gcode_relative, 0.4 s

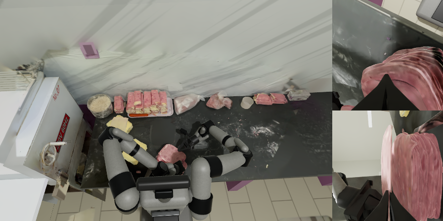R 289 -108 105, -46 88 -16, 8 -13 -99, 1. L 167 -101 80, 16 -41 -90, -31 84 -44, 0. Camera -142 -11 1180, 57 -2 -82, -7 -100 -1

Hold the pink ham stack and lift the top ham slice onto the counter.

T1 G91 G1 X5.2 Y-9.6 Z1.9 A-0.5 B0.3 C-2.3 S0.0
T2 G91 G1 X0.0 Y-0.8 Z7.6 A-0.1 B-0.1 C0.1 S0.0
